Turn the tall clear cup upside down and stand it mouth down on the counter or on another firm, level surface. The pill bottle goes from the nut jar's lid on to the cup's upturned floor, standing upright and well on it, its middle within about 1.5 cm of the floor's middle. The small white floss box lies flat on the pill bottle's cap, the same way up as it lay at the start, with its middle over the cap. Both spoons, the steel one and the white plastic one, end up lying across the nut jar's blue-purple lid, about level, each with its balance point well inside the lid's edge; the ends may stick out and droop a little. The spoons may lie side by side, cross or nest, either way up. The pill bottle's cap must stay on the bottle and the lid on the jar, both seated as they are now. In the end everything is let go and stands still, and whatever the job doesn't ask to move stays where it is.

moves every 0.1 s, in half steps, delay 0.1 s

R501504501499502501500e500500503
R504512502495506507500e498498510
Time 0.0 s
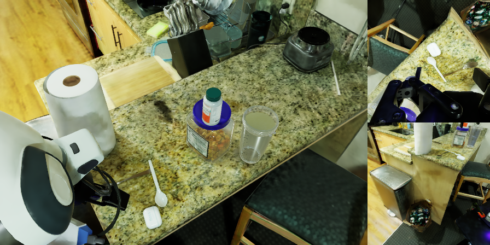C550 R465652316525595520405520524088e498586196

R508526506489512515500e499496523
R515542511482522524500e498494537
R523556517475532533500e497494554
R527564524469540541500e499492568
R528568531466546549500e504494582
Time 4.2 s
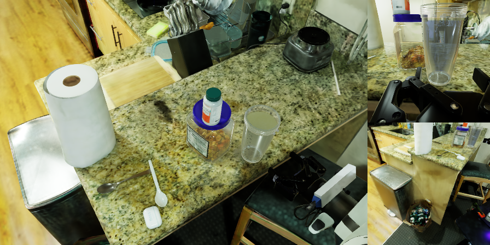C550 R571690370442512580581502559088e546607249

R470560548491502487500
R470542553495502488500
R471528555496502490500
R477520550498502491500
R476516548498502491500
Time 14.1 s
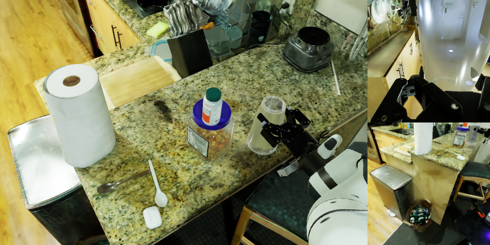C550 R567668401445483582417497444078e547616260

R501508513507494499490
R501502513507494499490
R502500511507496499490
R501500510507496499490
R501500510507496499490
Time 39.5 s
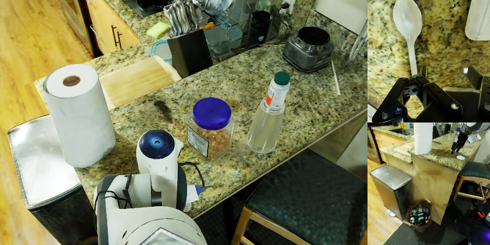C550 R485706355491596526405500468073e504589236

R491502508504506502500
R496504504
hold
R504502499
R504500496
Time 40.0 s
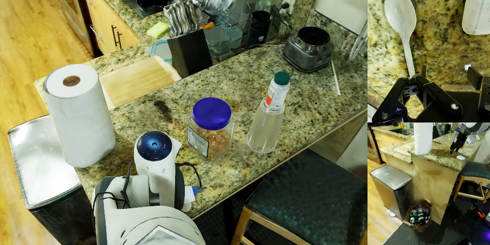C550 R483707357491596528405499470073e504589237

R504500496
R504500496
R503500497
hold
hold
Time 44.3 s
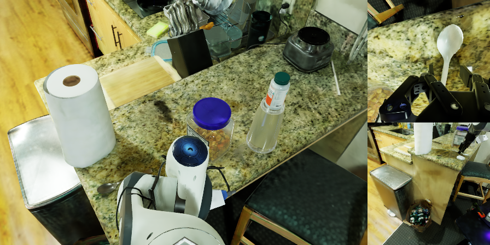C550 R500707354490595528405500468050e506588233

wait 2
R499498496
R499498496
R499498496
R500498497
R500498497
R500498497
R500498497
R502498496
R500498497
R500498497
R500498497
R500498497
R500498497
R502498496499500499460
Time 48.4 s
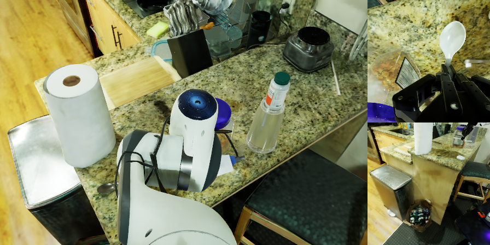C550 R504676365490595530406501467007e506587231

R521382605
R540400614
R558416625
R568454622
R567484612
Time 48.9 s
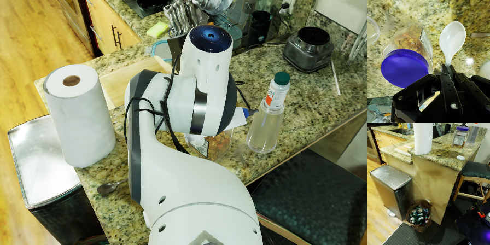C550 R511655380491595530405501468007e509591240

R558508598
R545514583
R526510562497494500493
R513518545497494500493
R504524529497494500493
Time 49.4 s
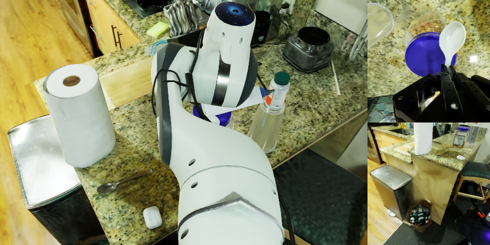C550 R520656391491595529405500469007e514597252

R502528520
R500528518
R500528518
R500528518
R500528518
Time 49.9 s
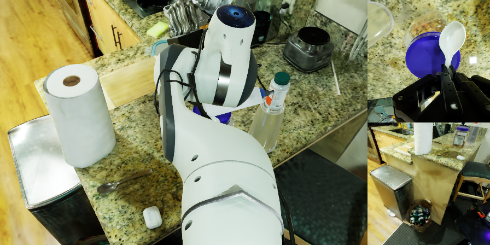C550 R520659391490596527405499469007e514598254

R500530518
R502524517
R502520517
R502516517
R502514517
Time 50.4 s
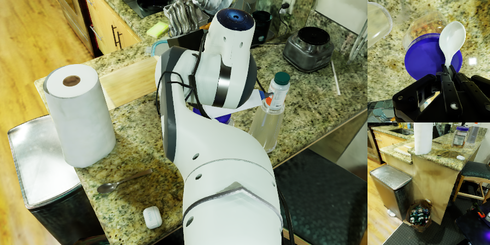C550 R520661392490596526405499469007e515599255

R500514516
R501512513
R499510511
R498504507
R498498504
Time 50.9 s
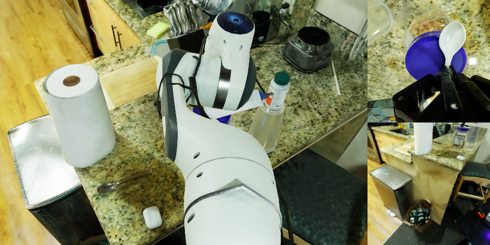C550 R520663393490596527406500467007e515600256

hold
hold
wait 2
R499498501500500500540
R499498501500500500540
R499498501500500500540
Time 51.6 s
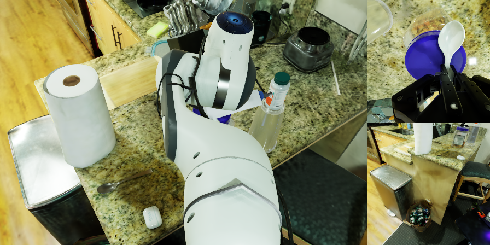C550 R520663394490596527406500467020e515600256

R501498501500500500540
R500500500500500500540
R500500500500500500540
R501502499500500500540
R501500499500500500530
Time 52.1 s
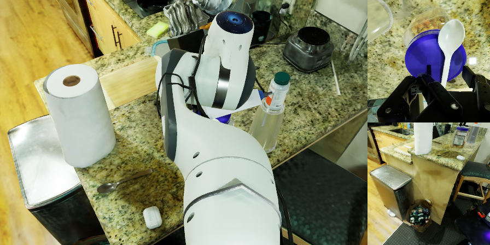C550 R520663394490596528406500467067e515600256

R501500499500500500521
R501500499500500500511
hold
hold
hold
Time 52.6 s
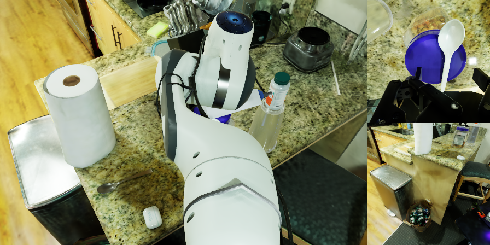C550 R520663394490596528406500467088e515599256

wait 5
R502478496
R503454492
R488448468501500501500
R471448440
R458458420500500503500
R444478400501500504500
R434498390
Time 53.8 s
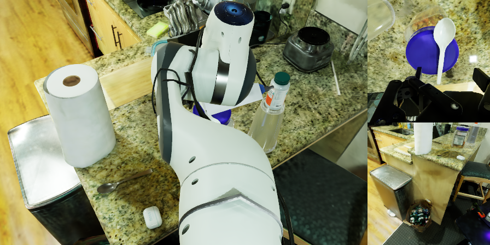C550 R517654390490595530406501466088e513596250

R432512387504502504500
R449516409504502504500
R452524409504504504500
R452530406507504505500
R445534402507504505500
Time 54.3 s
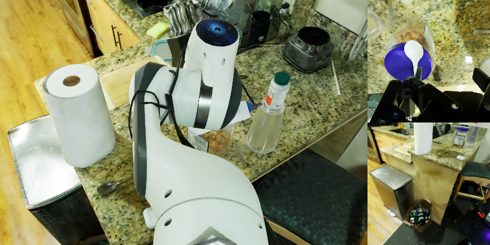C550 R508656377489594532406501465088e508589236

R454526418507504505500
R457532415507504505500
R460540415508504506500
R457552410508502506500
R466542426507502505500
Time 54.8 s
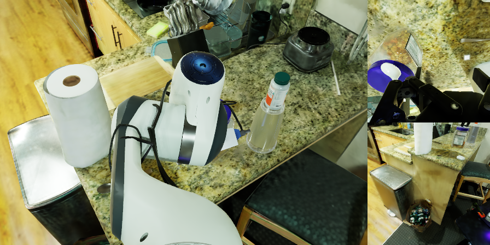C550 R501663365487593535406500465088e505586225

R471546425508502503500
R473552425510500505500
R472562418511500503500
R479548431508500503500
R478544424511502503500
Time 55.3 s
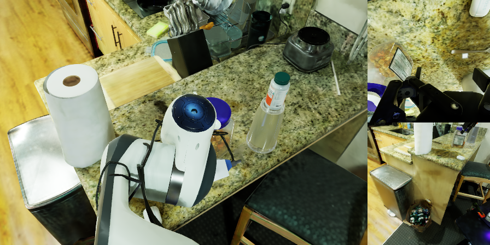C550 R496673355486591538406500465088e502585215

R475540421512502505500
R473546409512500505500
R479534422511500503500
R479534419511500503500
R478534415512502505500
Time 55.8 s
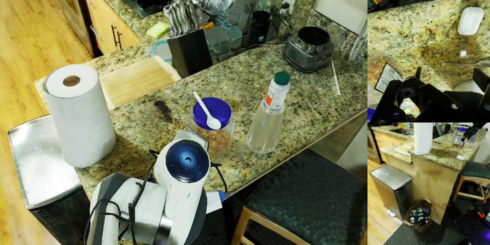C550 R492681344483589542407500464088e500585206

R476540406515502505500
R482530422511502503500
R483536424511500503500
R482542428512500505500
R479550428514500506500
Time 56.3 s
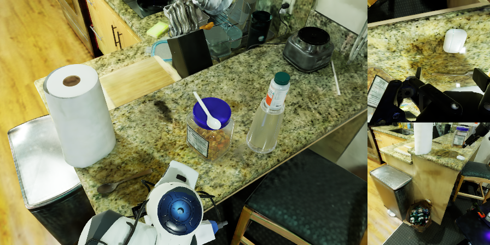C550 R487688333481586548407500463088e501586198

R479560446511502503500
R482560468508502503500
R487556488507502502500
R493544498
R497542508
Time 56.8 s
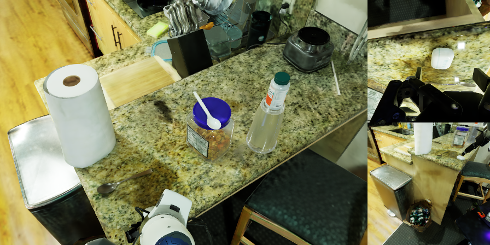C550 R483698327479583553407500463088e504585199

R498536513
R498530515
R495522518
R494520521
R494518521
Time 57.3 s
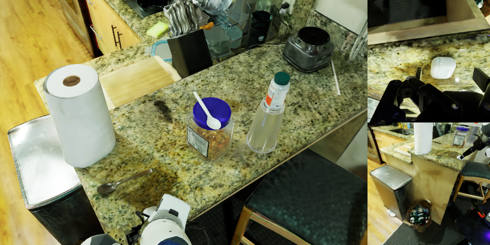C550 R483704328480583552407500463088e505585207

R496518520
R495516518
R496512514
R499506511
R499502508
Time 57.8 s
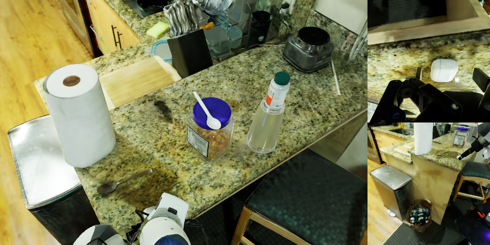C550 R482706330480583552407500463088e505585212

R501500507
R500500506
R500500506
hold
hold
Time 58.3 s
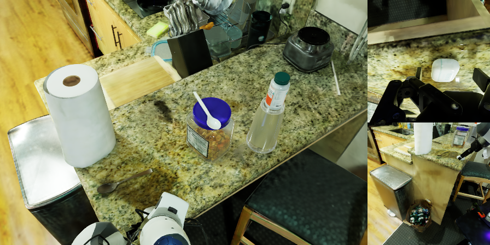C550 R482706331480582553407500464088e505585214

hold
hold
R501500499500500500460
R500500497500500500460
R500498497500500500460
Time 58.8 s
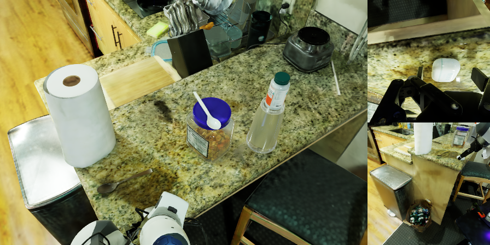C550 R482706331480582553407500464074e505585214

R500498497500500500460
R500498497500500500460
R500498497500500500460
R500500497500500500460
R500500497500500500460
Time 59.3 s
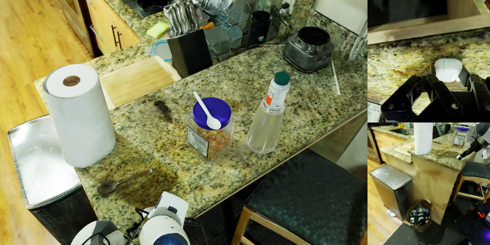C550 R482706331480582553407500464045e505585214

R500500497500500500460
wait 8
R504474496
R510448494
R539414511
R565392522
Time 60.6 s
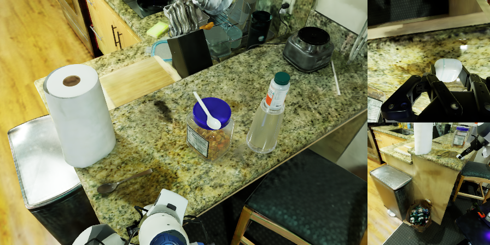C550 R483702333481582553407502463045e504585210

R591382539497504505490
R600378553497506505490
R600382564496506504490
R598388571496508504490
R599394575496510504490
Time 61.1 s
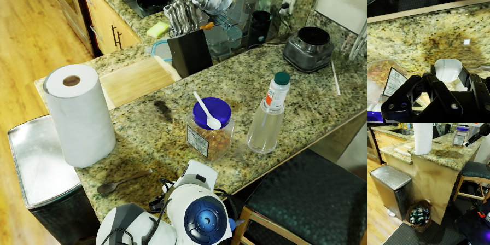C550 R501680341482581555406502465045e504585200

R599396578494512505490
R600398582493514504490
R601400587493516504490
R602402591493518504490
R604404593493518504490
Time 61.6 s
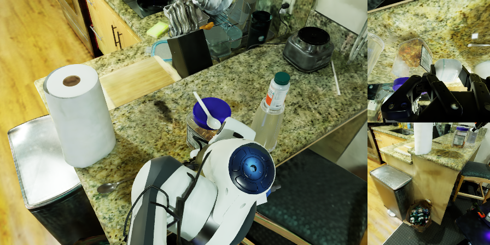C550 R519659353486581557404502472045e504585204

R606404593493518504490
R608404594493520504490
R612404596493520504490
R613406597491520505490
R604424593490516504490
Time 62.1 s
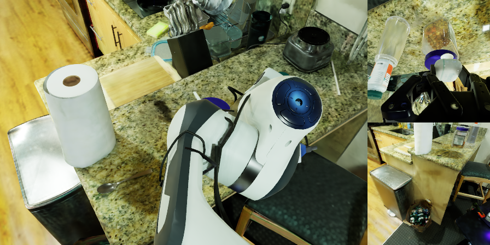C550 R536639367491580559402502483045e507585216

R595442586491514502490
R587456583491512502490
R568472565493510504490
R568478565493508504490
R573480567491508502490
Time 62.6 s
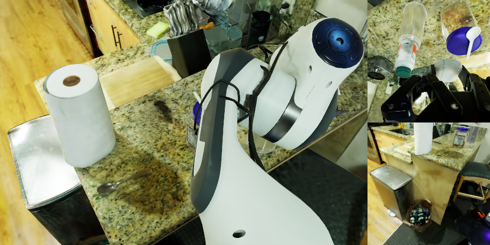C550 R549629379494581559401501488045e513587229

R582478572493508501490
R571484562493506501490
R575494567494506502490
R574502565494506502490
R573504564494506502490
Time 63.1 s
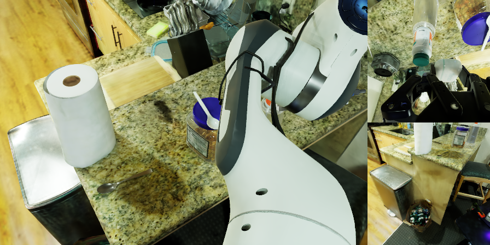C550 R560625389495581559400501490045e518592241

R566506559494504502490
R550506547494504502490
R535518533494504502490
R523528523494502502490
R518534514494502502490
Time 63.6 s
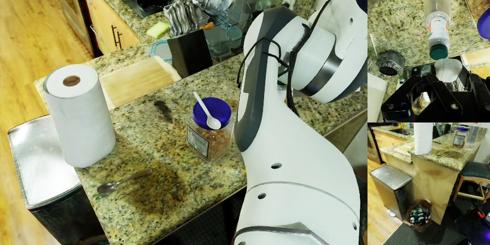C550 R567626396496581558400501491045e522597250

R516532509494502502490
R517530507
R517528507
R517530507
R517530507
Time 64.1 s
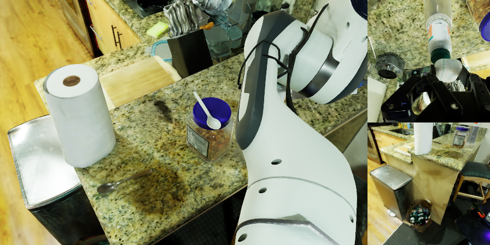C550 R568630396496582557400501491045e523598252

R517526507
R515522505
R517518504
R515516502
R515514502
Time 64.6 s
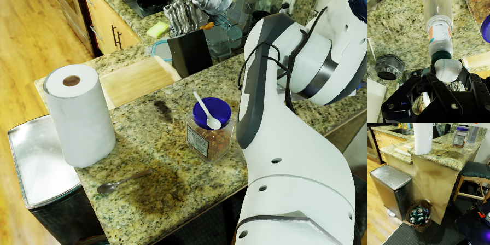C550 R568631397495583556400500491045e523599252

R514514504
R511514503
R508510503
R504504502
hold
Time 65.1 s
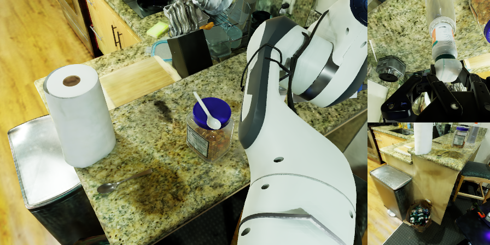C550 R570633397496583556400500493045e524599253

hold
hold
R497498500501500501516
R497498500501500501516
R497498500500500500516
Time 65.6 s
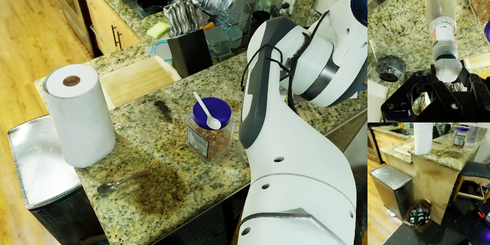C550 R570633397496583556400500493052e524599253

R500500500500500500509
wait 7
R499476493
R501454486
R475434463499508501500
R447426437494514502500
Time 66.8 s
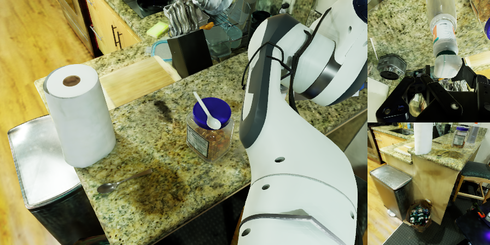C550 R570630397496582558400500493061e523599252

R424456429490522504500
R410492425488528505500
R404528425486530505500
R429538438488526505500
R435546445491526502500
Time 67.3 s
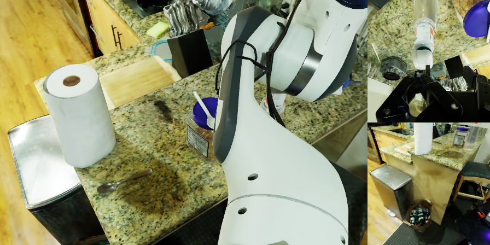C550 R555623389500584555400498504061e517592243

R437550447491528502500
R428554446491530502500
R438544454494524502500
R433544455496526501500
R433548455496528501500
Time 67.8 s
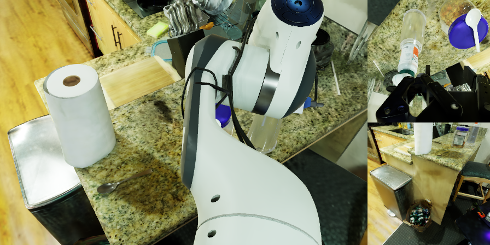C550 R544631384505586551402496517061e512589236

R428554455494530500500
R439544461496524501500
R438546464496524501500
R438548464497526500500
R433554463497530500500
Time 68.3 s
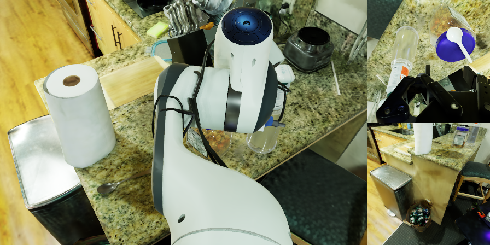C550 R532640379510588546405495530061e509588231

R442544468497524500500
R441544467497524500500
R441546467497526500500
R436552464497530500500
R447542470497524500500
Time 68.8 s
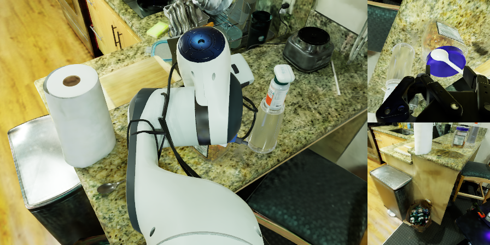C550 R520650375514590541410495543061e507587230

R444542470497524500500
R444544470499526499500
R435550466497530500500
R447542470499524499500
R445544471497524500500
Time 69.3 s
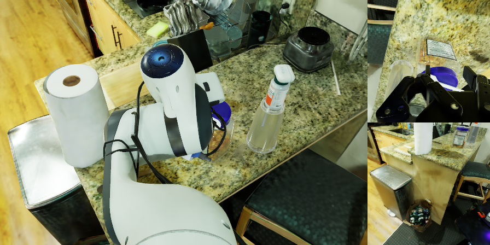C550 R508659372518591537416494554061e505587230

R445546471496526498500
R438552469496530498500
R448544474496526498500
R445544474493526498500
R445546474493526498500
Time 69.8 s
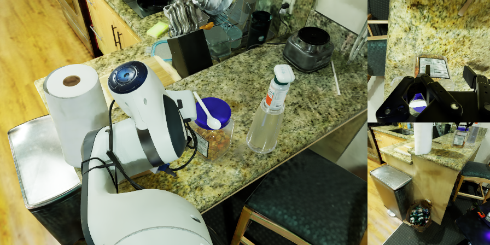C550 R497668368520592532423494564061e503587231

R436550474493530498500
R449540479495524497500
R443538478495524497500
R440536478495526497500
R431538476495528497500
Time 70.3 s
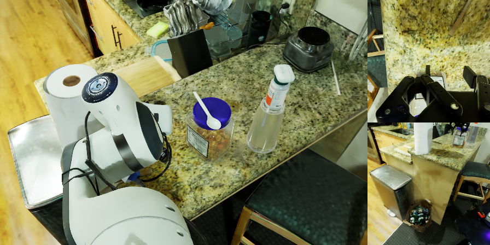C550 R485676364522594526432495573061e501588234

R443530481496524496500
R439528485496524496500
R437526486496526498500
R429530486496528498500
R441522491497522497500
